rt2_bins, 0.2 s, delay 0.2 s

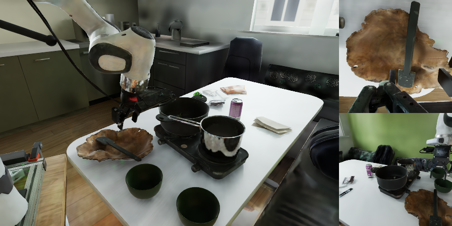R 392 152 186, -16 28 -95, -88 -48 0, 66. Camera 296 -521 567, 33 83 -45, 93 -37 0

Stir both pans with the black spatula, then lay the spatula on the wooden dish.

1 128 128 128 128 128 128 66
